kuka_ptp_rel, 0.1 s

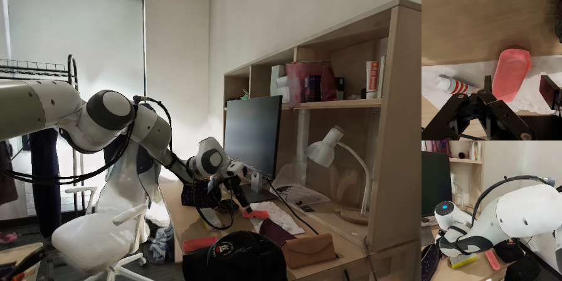R joints 32 76 -33 -57 5 149 59, 849 138 40, 45 -30 -84, 55 83 0, 60. Camera 243 -501 432, 54 83 -12, 84 -54 1

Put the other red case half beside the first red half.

PTP_REL {A1 -0.12, A2 0.45, A3 0.02, A4 0.41, A5 -0.10, A6 0.15, A7 0.12}
